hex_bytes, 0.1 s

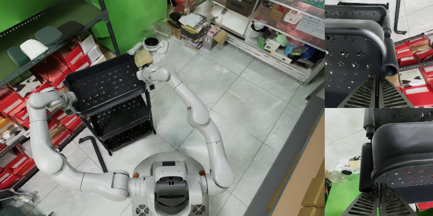R -182 981 866, -39 68 62, -88 -9 -46, 5. L -584 984 658, -17 84 51, -89 9 -45, 4. Camera 1786, -2 85 52, 100 3 0

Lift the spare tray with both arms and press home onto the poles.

8357FF816800800800FFF81B807821800800800FFF
